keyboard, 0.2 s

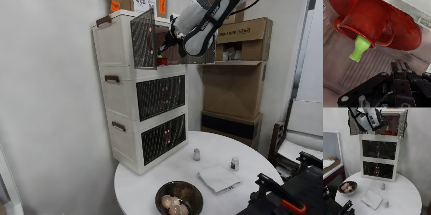R -12 -41 907, -52 45 73, -55 47 -68, 0. Camera 612, -2 29 96, 100 5 0

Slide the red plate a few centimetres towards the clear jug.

> a12 f7 w7 k4 j2
